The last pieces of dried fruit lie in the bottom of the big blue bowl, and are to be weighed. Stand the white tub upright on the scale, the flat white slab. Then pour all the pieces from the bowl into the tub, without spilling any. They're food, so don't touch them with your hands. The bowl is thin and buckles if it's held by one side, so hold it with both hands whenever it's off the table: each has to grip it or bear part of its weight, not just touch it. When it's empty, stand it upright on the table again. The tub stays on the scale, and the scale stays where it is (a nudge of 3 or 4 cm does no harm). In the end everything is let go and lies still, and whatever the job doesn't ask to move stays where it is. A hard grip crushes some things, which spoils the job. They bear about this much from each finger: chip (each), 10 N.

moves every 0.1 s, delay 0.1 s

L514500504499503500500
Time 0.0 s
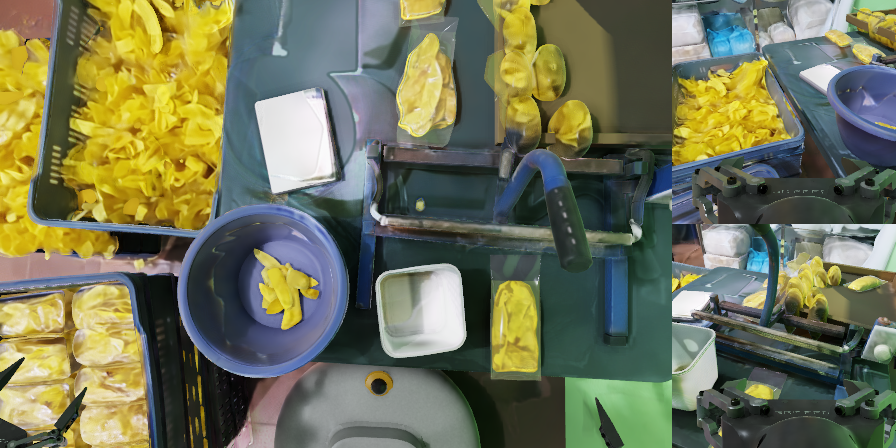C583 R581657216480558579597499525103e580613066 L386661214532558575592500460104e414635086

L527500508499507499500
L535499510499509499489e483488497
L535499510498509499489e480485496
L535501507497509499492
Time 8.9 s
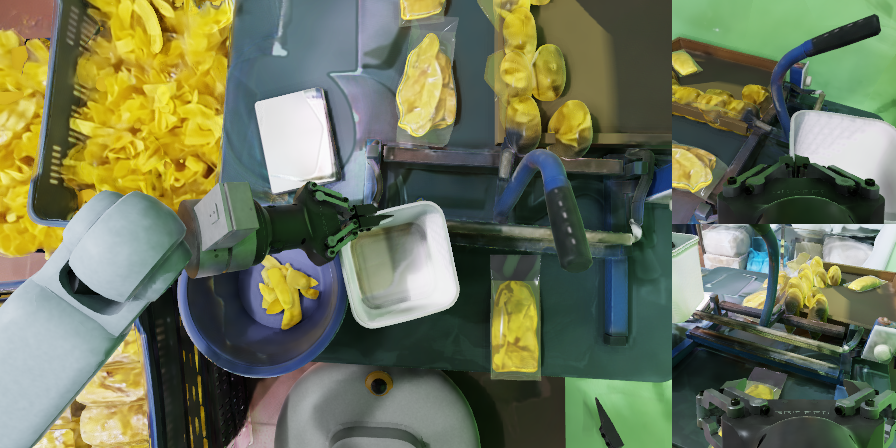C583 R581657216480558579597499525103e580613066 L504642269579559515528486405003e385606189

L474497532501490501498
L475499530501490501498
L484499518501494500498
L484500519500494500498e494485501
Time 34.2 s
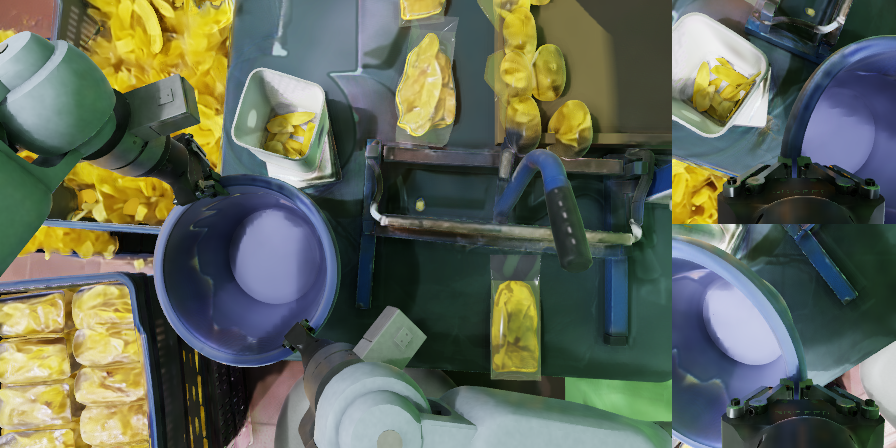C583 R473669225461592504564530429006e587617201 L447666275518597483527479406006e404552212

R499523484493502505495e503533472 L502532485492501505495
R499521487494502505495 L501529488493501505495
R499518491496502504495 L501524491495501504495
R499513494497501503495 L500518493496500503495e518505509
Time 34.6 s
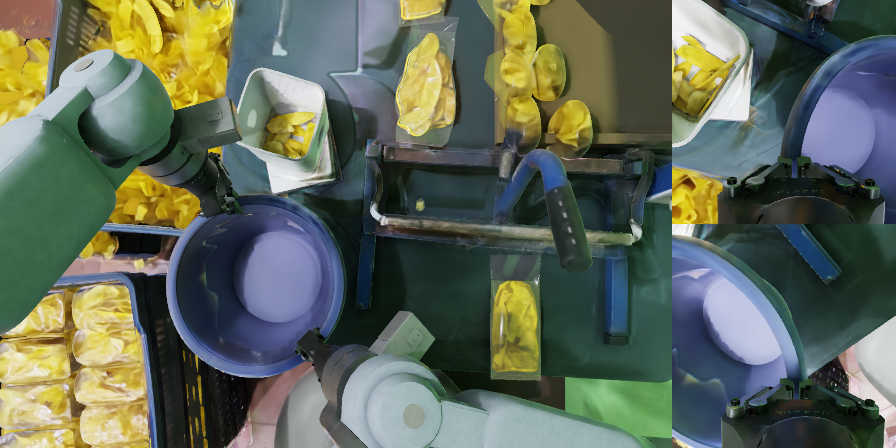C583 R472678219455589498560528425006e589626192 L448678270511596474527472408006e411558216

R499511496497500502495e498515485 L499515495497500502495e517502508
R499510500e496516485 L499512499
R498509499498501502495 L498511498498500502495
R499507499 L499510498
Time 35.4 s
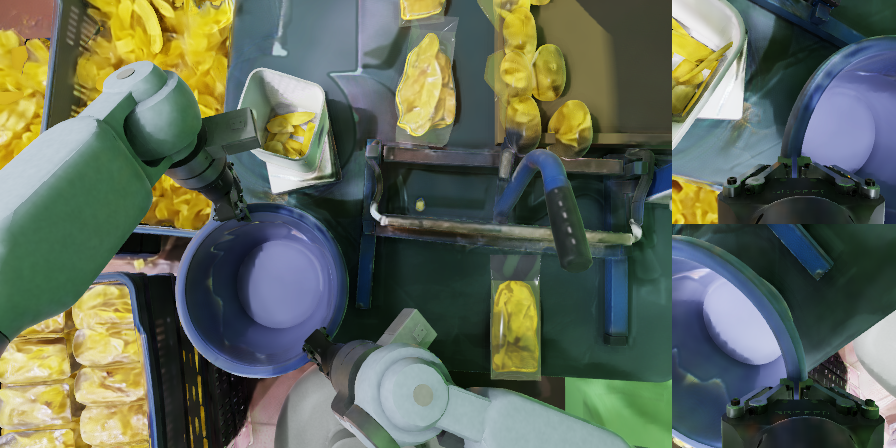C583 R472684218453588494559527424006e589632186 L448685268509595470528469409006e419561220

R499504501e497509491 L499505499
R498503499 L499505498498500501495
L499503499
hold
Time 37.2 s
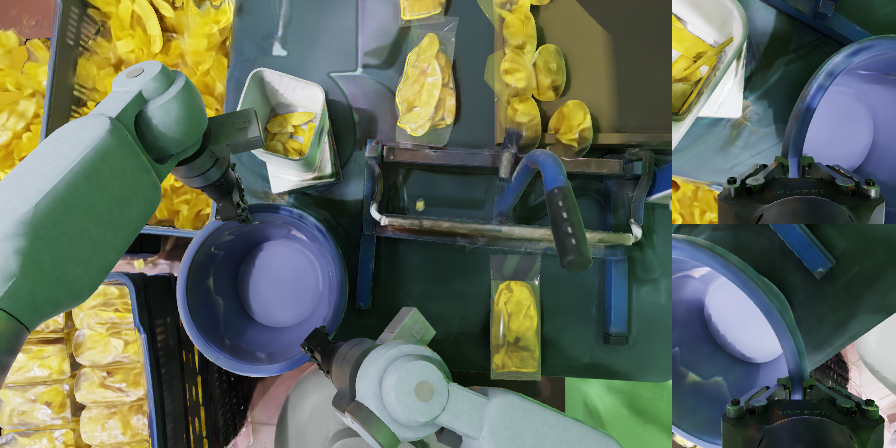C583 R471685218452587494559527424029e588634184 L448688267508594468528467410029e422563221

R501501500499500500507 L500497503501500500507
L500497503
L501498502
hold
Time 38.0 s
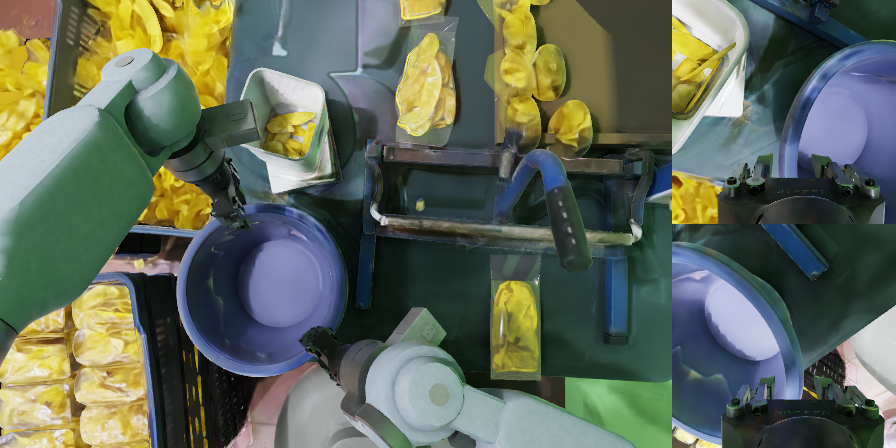C583 R475680217452587493559526423044e590632184 L447681270508594468528467410045e422559221

R519464498 L496463518
R516469496 L495469518
R509483498 L497484510
R503494500 L499495505
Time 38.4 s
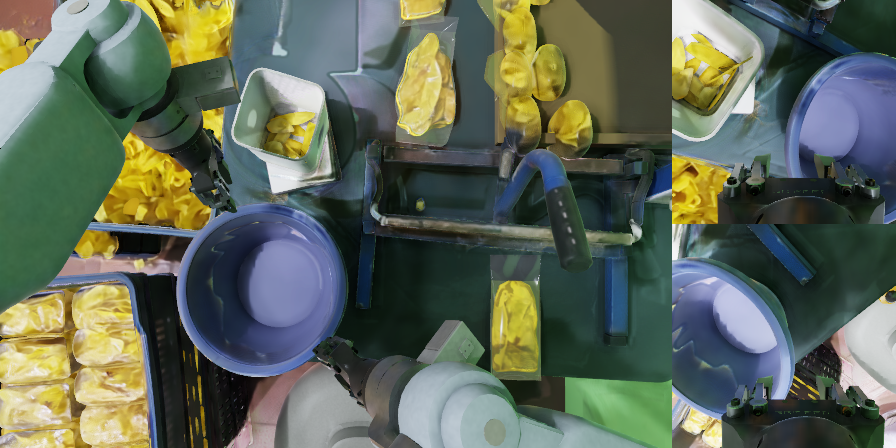C583 R482668216452587493558526423048e596628185 L446667276508595469528468409049e424555220

hold
hold
hold
hold
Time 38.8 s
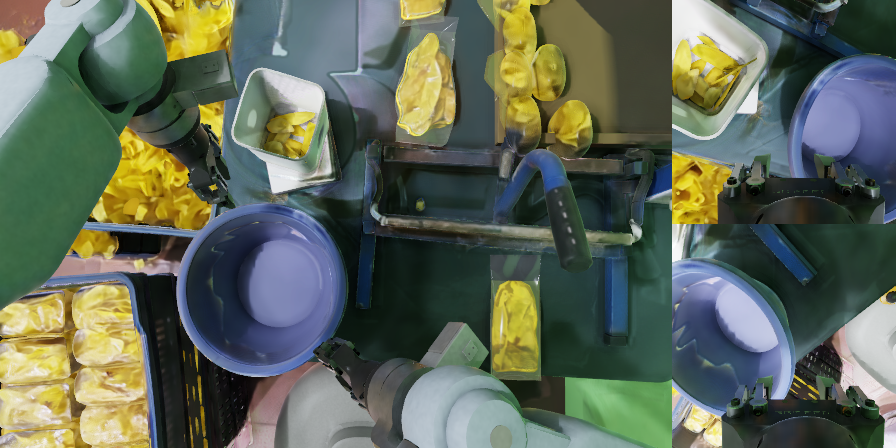C583 R482667216452587494559527423048e596627185 L446667277508595469528468409049e424554220

hold
hold
hold
hold
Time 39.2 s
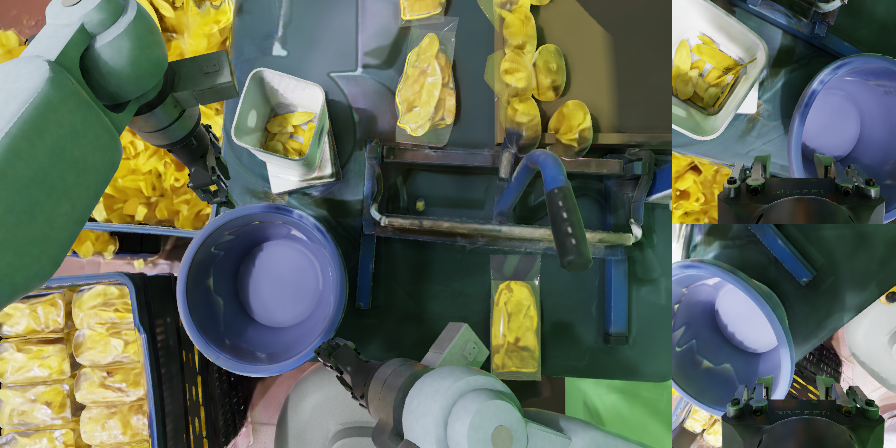C583 R483667216452587494558527423048e596627185 L446667277508595469528468409049e424554220

hold
hold
hold
hold
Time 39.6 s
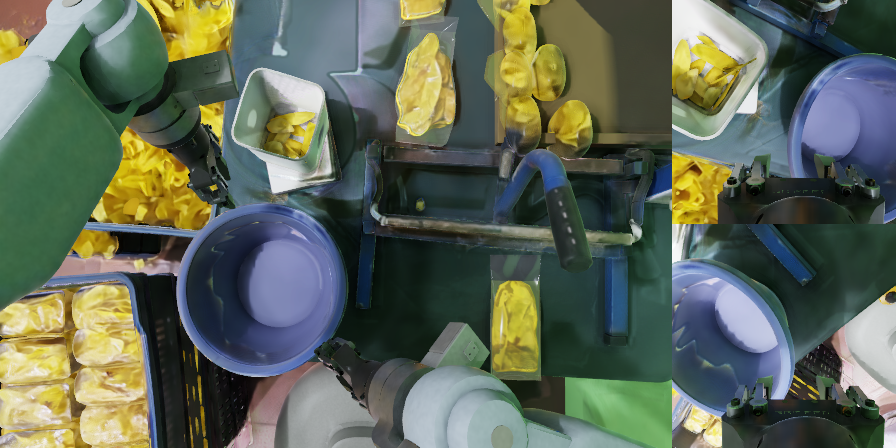C583 R483667216452587494558527423048e597627185 L446667277508595469528468409049e424554220

done
